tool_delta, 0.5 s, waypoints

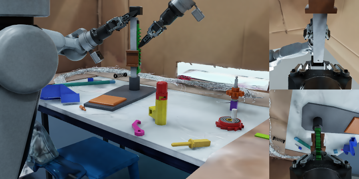R 23 88 1052, -66 72 21, -30 1 -95, 14. L 5 -31 1056, 83 -49 -26, 29 -1 96, 34. Camera 272, 0 24 97, 100 -1 0

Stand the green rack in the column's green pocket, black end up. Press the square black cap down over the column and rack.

R500500500500500500486 L506501493500499499466
